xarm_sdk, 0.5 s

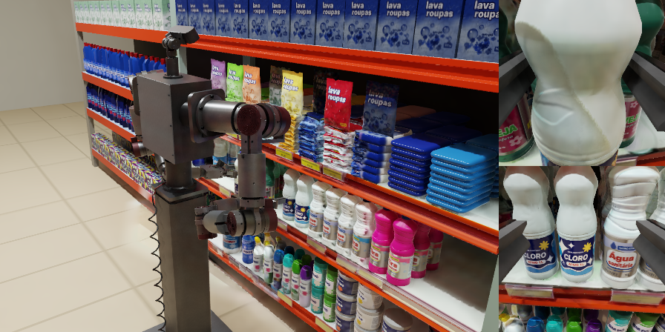R 248 -232 191, 99 8 -14, 8 -100 -1, 76. L 338 127 175, 98 -15 -10, -15 -99 0, 65. Camera -766 -1443 892, 55 76 -34, 81 -59 0
right.set_servo_cartesian([247.6, -232.0, 190.8, -176.0, -81.7, 0.7])
right.set_gripper_position(783)
left.set_servo_cartesian([338.0, 127.3, 175.4, -179.3, -84.4, -9.6])
left.set_gripper_position(670)

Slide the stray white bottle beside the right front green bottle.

right.set_servo_cartesian([246.7, -233.6, 189.1, -175.6, -81.8, 0.3])
right.set_gripper_position(791)
left.set_servo_cartesian([338.4, 94.5, 176.4, -176.1, -84.7, -16.7])
left.set_gripper_position(259)
